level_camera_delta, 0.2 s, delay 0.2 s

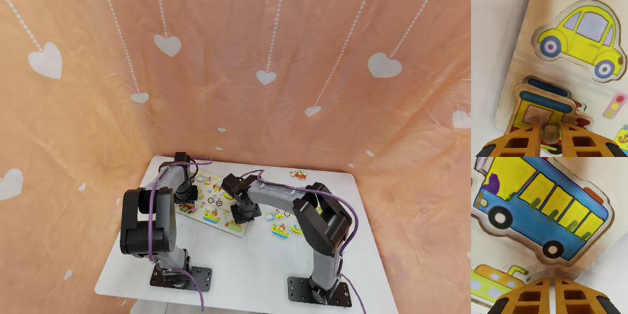R 61 792 322, 2 100 -1, 96 -2 26, 0. L -170 768 386, 0 100 7, 100 0 4, 11. Camera 811, 2 78 63, 100 -3 0

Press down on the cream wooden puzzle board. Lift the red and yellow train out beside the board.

R500509499501500501500 L500483504504500500489
